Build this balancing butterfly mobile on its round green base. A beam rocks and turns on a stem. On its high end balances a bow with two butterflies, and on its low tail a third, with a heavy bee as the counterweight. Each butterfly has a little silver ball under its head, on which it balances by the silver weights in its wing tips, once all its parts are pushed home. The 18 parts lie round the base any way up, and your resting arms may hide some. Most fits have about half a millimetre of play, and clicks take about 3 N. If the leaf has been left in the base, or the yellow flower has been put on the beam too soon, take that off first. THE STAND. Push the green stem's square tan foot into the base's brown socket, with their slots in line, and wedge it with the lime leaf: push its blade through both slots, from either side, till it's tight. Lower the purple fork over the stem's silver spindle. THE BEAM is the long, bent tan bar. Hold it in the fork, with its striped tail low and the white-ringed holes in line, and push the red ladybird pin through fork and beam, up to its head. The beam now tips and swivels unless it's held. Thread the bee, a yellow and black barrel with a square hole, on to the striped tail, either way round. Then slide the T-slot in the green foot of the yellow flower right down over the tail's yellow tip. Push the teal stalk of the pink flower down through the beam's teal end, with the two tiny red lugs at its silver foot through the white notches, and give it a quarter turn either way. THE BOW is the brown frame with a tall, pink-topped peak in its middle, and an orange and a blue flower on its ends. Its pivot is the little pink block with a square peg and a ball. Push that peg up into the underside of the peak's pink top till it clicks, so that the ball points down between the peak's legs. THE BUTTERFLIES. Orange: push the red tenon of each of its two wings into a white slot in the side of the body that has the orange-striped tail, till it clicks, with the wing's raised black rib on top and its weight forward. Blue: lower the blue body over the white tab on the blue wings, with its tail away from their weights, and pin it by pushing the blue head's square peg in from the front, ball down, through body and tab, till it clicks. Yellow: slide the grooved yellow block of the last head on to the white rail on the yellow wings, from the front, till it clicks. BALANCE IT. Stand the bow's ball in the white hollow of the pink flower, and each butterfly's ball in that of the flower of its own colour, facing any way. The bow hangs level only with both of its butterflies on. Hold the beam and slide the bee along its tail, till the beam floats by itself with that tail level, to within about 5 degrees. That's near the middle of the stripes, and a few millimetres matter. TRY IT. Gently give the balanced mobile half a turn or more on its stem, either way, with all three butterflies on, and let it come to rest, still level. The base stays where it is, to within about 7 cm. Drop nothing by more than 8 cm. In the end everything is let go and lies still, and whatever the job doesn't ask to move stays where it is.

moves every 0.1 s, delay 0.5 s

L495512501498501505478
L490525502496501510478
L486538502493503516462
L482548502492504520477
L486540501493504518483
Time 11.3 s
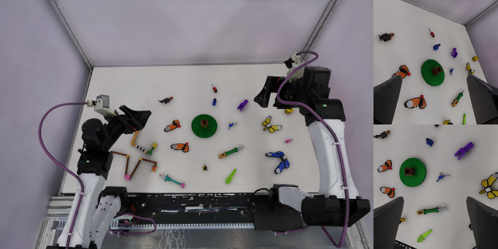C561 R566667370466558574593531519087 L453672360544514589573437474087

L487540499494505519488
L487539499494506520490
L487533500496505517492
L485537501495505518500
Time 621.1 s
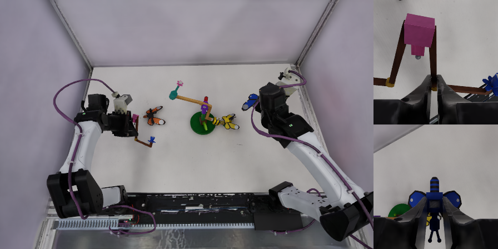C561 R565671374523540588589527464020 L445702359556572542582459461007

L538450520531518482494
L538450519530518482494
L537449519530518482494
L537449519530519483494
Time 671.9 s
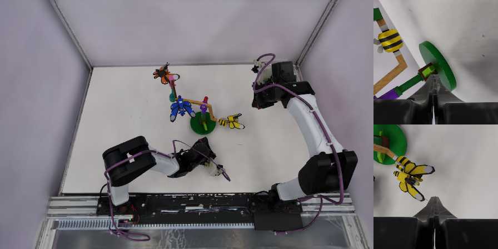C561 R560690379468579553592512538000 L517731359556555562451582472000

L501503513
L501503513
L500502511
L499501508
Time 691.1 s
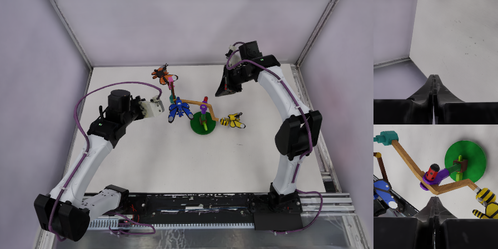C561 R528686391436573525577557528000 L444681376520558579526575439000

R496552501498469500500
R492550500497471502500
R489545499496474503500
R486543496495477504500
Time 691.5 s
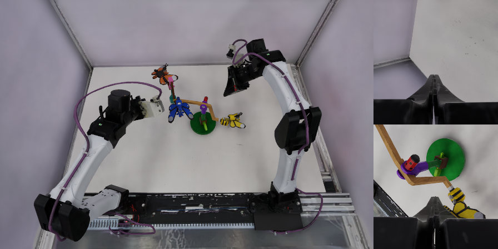C561 R533694393436575515571550550000 L444681376520558579526575439000

R482538490494480504500
R480533486493483505500
R484524486492488505500
R486518483492492505500
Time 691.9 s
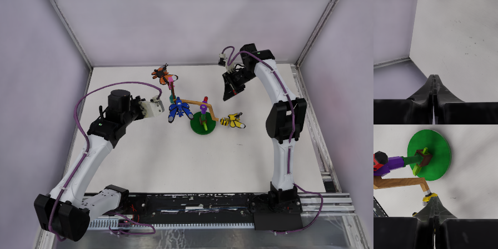C561 R533709398437578500556545569000 L444681376520558579526575439000

R488515481492496505500
R488515478492497504500
R489510480493498504500
R488498485497498505500
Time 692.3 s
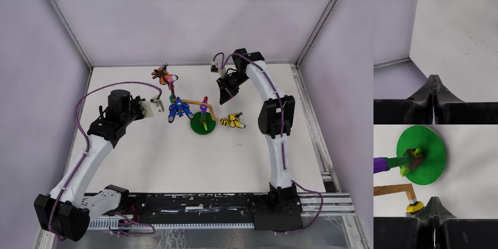C561 R529716398438578492546545577000 L444681376520558579526575439000

R489490489499499506500
R490490487498500505500
R490493485497500505500
R489497483496500505500
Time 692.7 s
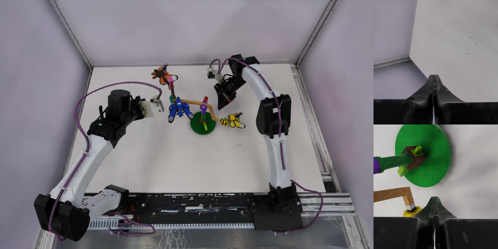C561 R528723393439578485544549575000 L444681376520558579526575439000

R490498485495500505500
R491496488495500505500
R492494492496500505500
R493494491495500505500
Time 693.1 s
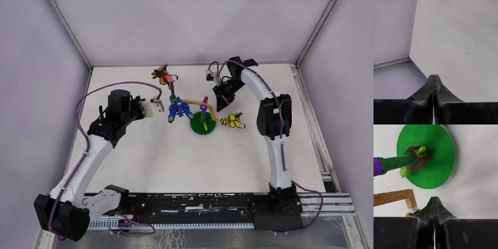C561 R527722392438578487543547577000 L444681376520558579526575439000

R493494490495500504500
R494494490495500504500
R494494490495500504500
R496495491496500503500
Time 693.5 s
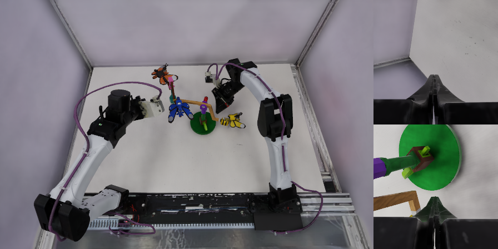C561 R526723391438578487543547577000 L444681376520558579526575439000

R498497492496500502500
R500498494
R500500497
hold
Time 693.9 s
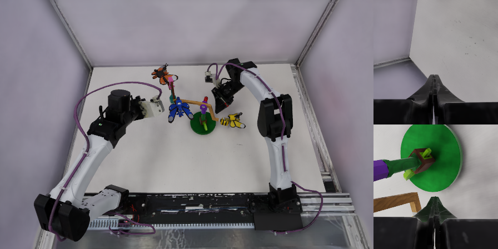C561 R525722391436576487542548577000 L444681376520558579526575439000

hold
hold
R501501501
hold
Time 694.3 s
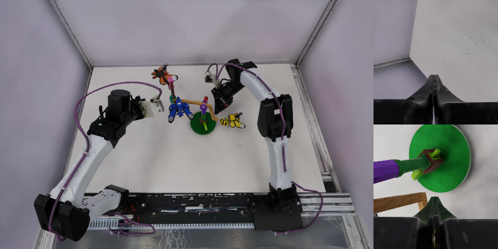C561 R525721388435574484541552575000 L444681376520558579526575439000

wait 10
R499501497
R497501493
R496501491
R495499493
R496497498504502500500
R498498500504505500500
R499499500503509500500
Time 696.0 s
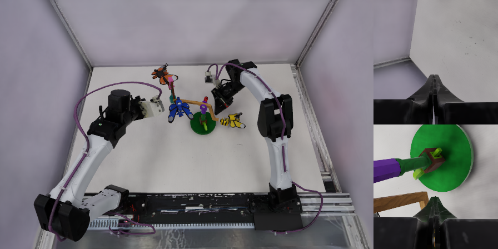C561 R525722387435574483541553574000 L444681376520558579526575439000

R499498501503512500500
R498499501502516500500
R497499501502519499500
R497499502503522499500
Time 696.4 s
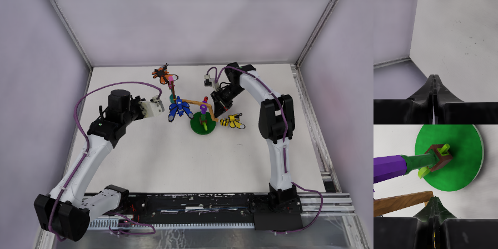C561 R524722384435574484542553573000 L444681376520558579526575439000

R496499504503523499500
R495499506504523500500
R494499509504524500500
R494500510505524500500
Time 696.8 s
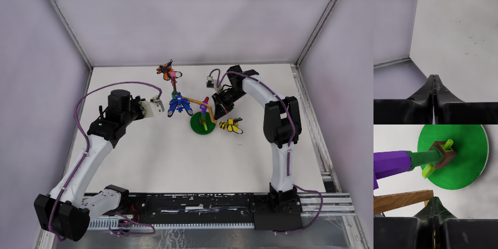C561 R524722381433574491550554567000 L444681376520558579526575439000

R494500510505525499500
R493499510505525499500
R493498511505525500500
R493498511505526500500
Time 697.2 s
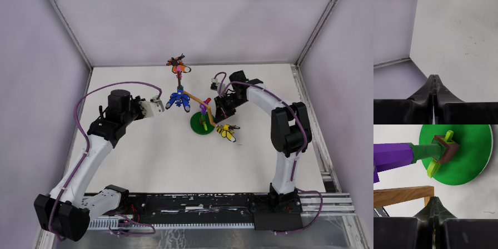C561 R524721376434575505565554554000 L444681376520558579526575439000

R493498512504526500500
R493498512505526500500
R493497513505526500500
R493497513505527500500
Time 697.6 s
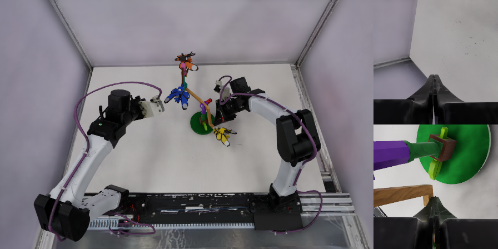C561 R522722374437575518575553539000 L444681376520558579526575439000

R494496513505527500500
R494496514505528500500
R494497514505528500500
R495497515505528500500
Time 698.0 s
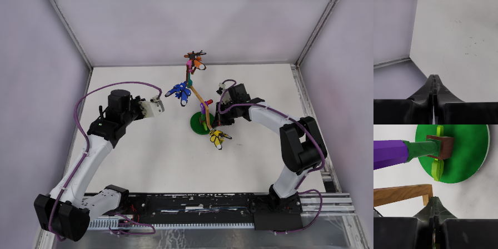C561 R521722372442576529581552525000 L444681376520558579526575439000

R495497515506528501500
R495497515506528501500
R495496514506529501500
R495495515506529500500
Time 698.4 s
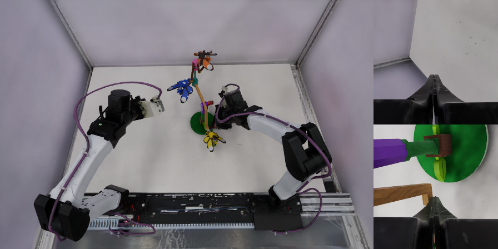C561 R518722370452577542586551505000 L444681376520558579526575439000

R496495515506529500500
R497495515505529500500
R497495516505529500500
R498495516505530500500
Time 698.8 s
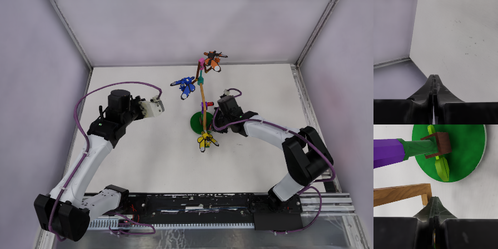C561 R515722369462577551585551487000 L444681376520558579526575439000

R497495517505530499500
R497495519505528499500
R497498519504526499500
R500502518504522498500
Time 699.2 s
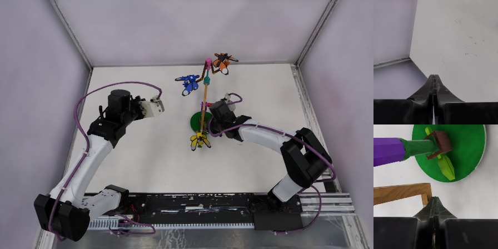C561 R513722368473577558581551470000 L444681376520558579526575439000

R502504516503519497500
R504505514503514496500
R504504514503510496500
R504504513504508496500
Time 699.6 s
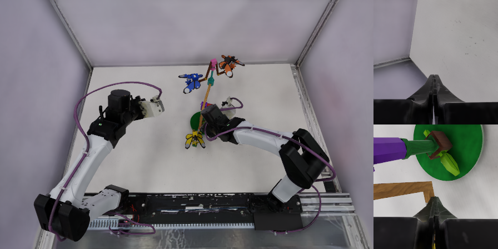C561 R510720369483576563573552457000 L444681376520558579526575439000

R504504513504506496500
R503503513504505496500
R502503511503504496500
R501500509503503497500
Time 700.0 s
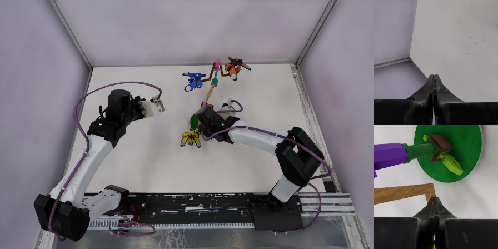C561 R510720370490576564568552448000 L444681376520558579526575439000

R501498506503502499500
R500498503
hold
hold
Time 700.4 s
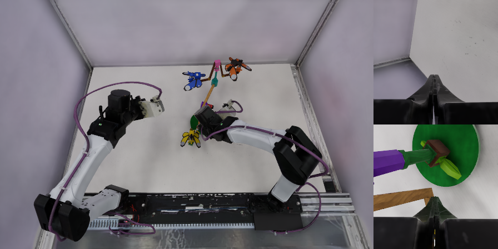C561 R510722372495575565567551446000 L444681376520558579526575439000

hold
hold
hold
hold
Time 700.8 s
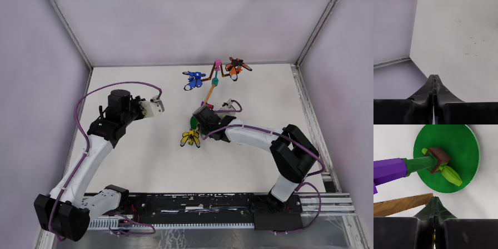C561 R511721373497574567567551446000 L444681376520558579526575439000

hold
hold
hold
R501501498
R501501498
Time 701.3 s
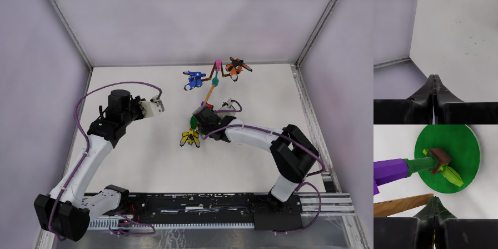C561 R511721373497574567567552446000 L444681376520558579526575439000

R501502498
R501502498
R508500495
R515498492499501499500
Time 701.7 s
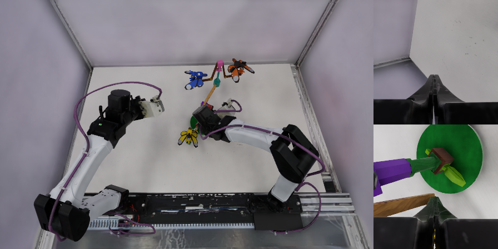C561 R510721374496573568566553447000 L444681376520558579526575439000

R522495487 L506497497499501499500
R526487485 L513495495498502498500
R534480485 L522492493497502496500
R541478485501501500500 L527493493495502494500
R537485489 L519498494495500495500
R539486494499501498500 L519502494493499495500
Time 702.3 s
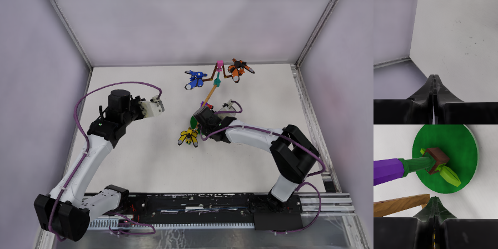C561 R513722371497574567567551446000 L444680376520558579525575439000

R539487498499501497500 L522504493492498495500
R546486499499502497500 L530502493491499494500
R538489498499501497500 L523502494493499495500
R537487497499500497500 L524505492492497495500
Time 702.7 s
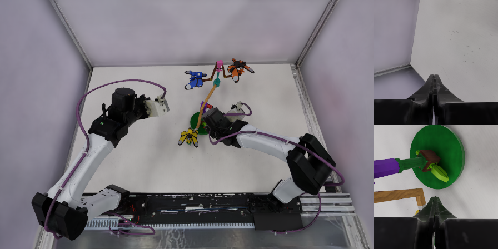C561 R521715368496572570564555447000 L452676375527558577525573437000

R537488497499499497500 L528506491490496495500
R544487497499500496500 L538506490489497494500
R537490496499500497500 L530506492491497495500
R535488495499499496500 L526511491491495496500
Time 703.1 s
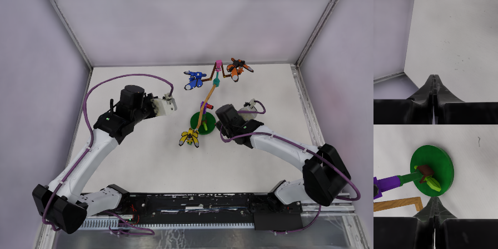C561 R532709370499570572561557445000 L461676373531561573526568432000

R535490494499499496500 L527512490490493497500
R543488494499500496500 L535513490489493497500
R536490494499500497500 L528512492491494498500
R534489493499499496500 L524516493491492499500
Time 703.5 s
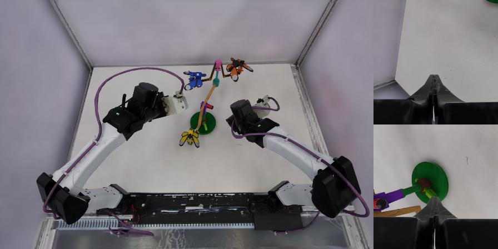C561 R543704372501567574559559445000 L472676371535564568528562427000

R533489493499499496500 L524517492492491500500
R539486494500500495500 L532518491491490500500
R532486495501500496500 L526517492493492500500
R530482494502499496500 L522520493493490501500
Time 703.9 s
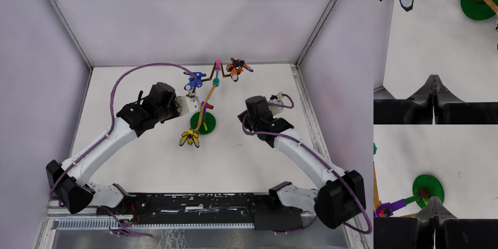C561 R554698372505565576558560445000 L483679369536569563531555422000

R530480495502499495500 L520522494494488502500
R537476495503500495500 L527524494494487502500
R531476497504500496500 L522521494495490502500
R528472496505499495500 L519526495495488503500
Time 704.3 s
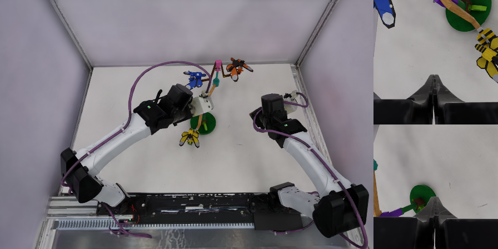C561 R565695372510564576558559443000 L494683366534573559534549420000

R528470495506499493500 L517526497496486504500
R533468494506500492500 L523528498497485505500
R533466494507502491500 L525536497498484507500
R528467494507502491500 L521540496499483508500
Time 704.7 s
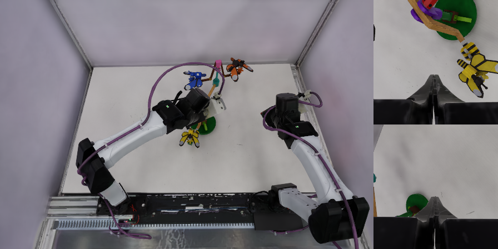C561 R576692371515563577558557442000 L503690364529577557539544419000

R518473496505500492500 L511531499501484507500
R511480497503499494500 L508529502504484507500
R506485499502498496500 L508528505506483508500
R503488499502498497500 L509528508508484508500
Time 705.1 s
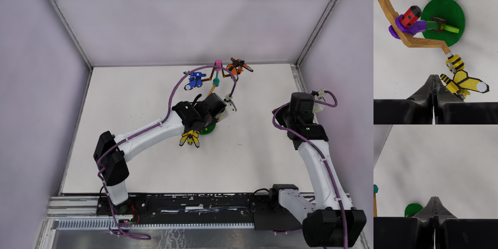C561 R585686369522558579559557442000 L512697364522580556545543422000

R503489499 L508532508508484510500
R503489499 L498529509507486510500
R503489500 L493523513508487508500
R502489500 L489512511507490506500
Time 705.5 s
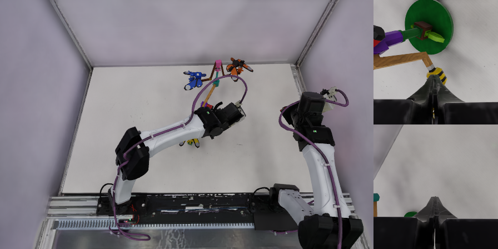C561 R589682369525554580561555443000 L520708364509580559553546429000

R500491500 L484506512506493505500
R499495500 L482503512505495504500
L481503513504496503500
L480504511503497504500
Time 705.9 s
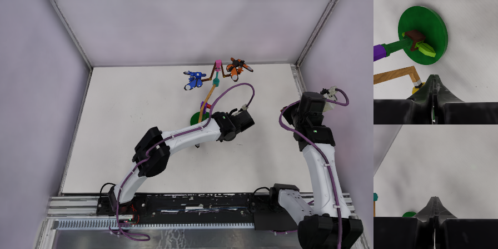C561 R590681368526554580562554444000 L523718365499578562556552435000

L479502511503497504500
L480498511503497503500
L480496510503498503500
L479495510503498502500
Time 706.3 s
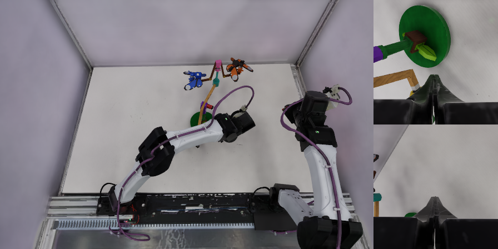C561 R590679369525552582563555446000 L523720367496576564557555439000

L478492511503498502500
L481489510503498501500
L485487508503498501500
L488488506503499501500
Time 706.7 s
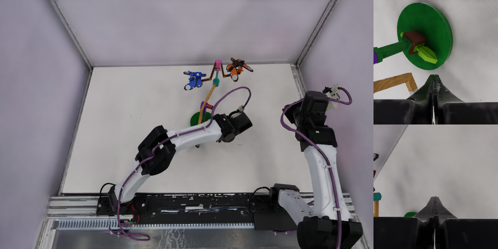C561 R590679368525552582563555445000 L520723368494577564557555439000

L488489504503499502500
L488489504503499502500
L487490503502499502500
L488490503502499502500
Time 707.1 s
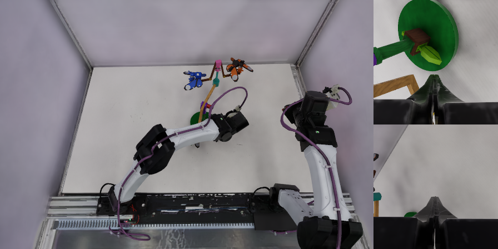C561 R590679368525552582563555445000 L518724370493576564557556440000

L491492504
L494496503
L496501501
L498504499
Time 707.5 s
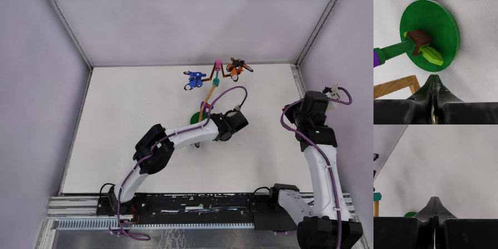C561 R590679368525552582563555445000 L517723370493576565557556440000

L499503498
L500503499
L500502499
L500502499
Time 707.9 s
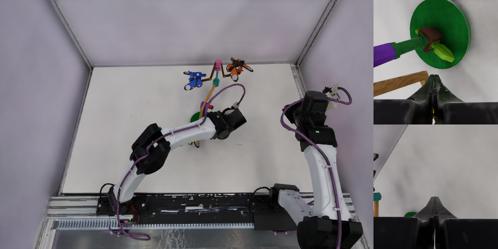C561 R590679369525552582563555445000 L515720371493575566557558442000

L500502499
L500502499
L501502499
L501502499
L501502499
L501502499
L501502500
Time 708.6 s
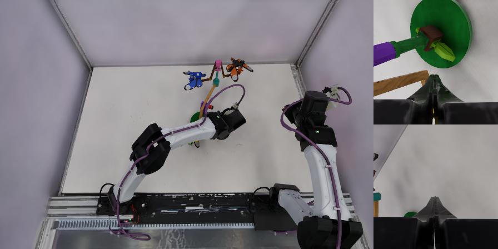C561 R590679369525552581563555445000 L515720371492575566557558442000

L501502500
L501502500
L501502500
L501502499
L497502502
L493502504
L490503505
L490502507501499499500
L493497507501501497500
L497492506502504496500
L498489504502509496500
L499486504502512495500
L500485506501516495500
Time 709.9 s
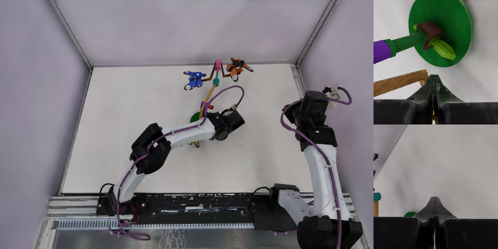C561 R590679369525552582563555445000 L512724371489575565555559441000

L500486507501519494500
L501487509501522494500
L501487509502523494500
L504487510502524494500
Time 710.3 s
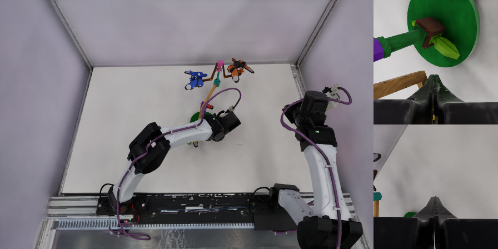C561 R590679369525552582563555445000 L509725371493575565550560437000

L506487510502525494500
L507488510502526494500
L507488510502526494500
L508487510502526494500
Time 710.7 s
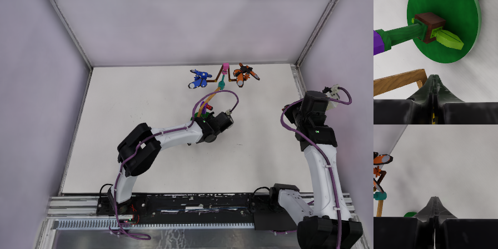C561 R590679369525552582563555445000 L505725372504576565538559429000

L508487510502527494500
L509487510502527494500
L509487509502527494500
L509486509502527494500
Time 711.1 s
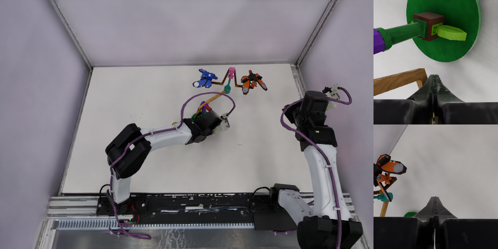C561 R590679369525552582563555445000 L503725373516577562525558422000

L509487508502528493500
L509486508502528493500
L510486507502528493500
L511487507503528494500
